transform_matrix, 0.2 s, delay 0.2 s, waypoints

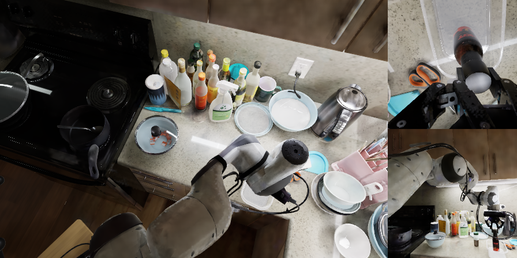R 755 -189 90, 17 1 -99, -8 100 0, 34. Camera 355 -148 1011, 34 29 -89, 64 -77 0
matrix: -0.982 -0.084 0.172 0.755 -0.083 0.996 0.010 -0.189 -0.172 -0.005 -0.985 0.090; gripper: 0.034

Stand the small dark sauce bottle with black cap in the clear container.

matrix: -0.982 -0.085 0.168 0.756 -0.084 0.996 0.014 -0.189 -0.169 0.000 -0.986 0.088; gripper: 0.000
